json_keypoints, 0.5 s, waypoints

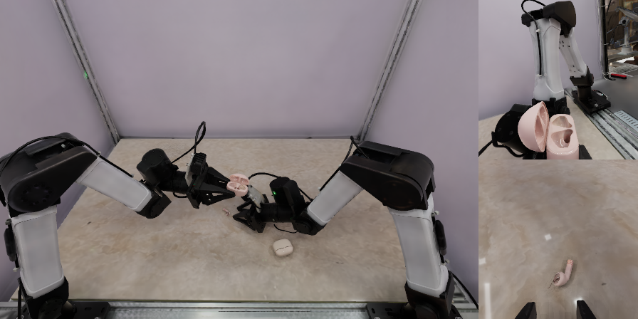R 291 -3 31, 32 84 -44, 92 -38 -5, 30. L 212 15 225, -29 -95 11, -95 27 -15, 20. Camera -179 -11 642, 77 1 -64, 1 -100 -1
{"right": {"points": [252.6, -103.6, 83.7, 267.8, 6.8, 32.6, 314.1, -12.2, 29.9]}, "left": {"points": [246.5, 128.6, 211.2, 192.8, 20.0, 222.0, 230.7, 9.2, 228.1]}}

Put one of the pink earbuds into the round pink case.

{"right": {"points": [253.9, -99.5, 81.1, 272.8, 10.7, 31.0, 318.5, -8.6, 30.3]}, "left": {"points": [250.5, 124.5, 204.8, 200.9, 14.6, 216.7, 232.7, 5.7, 220.7]}}
